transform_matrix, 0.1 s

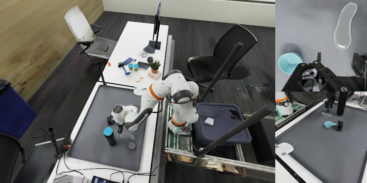R 472 162 94, -2 0 -100, -5 100 0, 69. Camera 261 591 1258, 11 -59 -80, -98 -19 1
matrix: -0.998 -0.055 -0.024 0.472 -0.055 0.999 -0.001 0.162 0.024 0.001 -1.000 0.094; gripper: 0.069

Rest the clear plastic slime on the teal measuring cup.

matrix: -1.000 0.026 -0.006 0.444 0.026 1.000 -0.004 0.175 0.006 -0.004 -1.000 0.092; gripper: 0.068
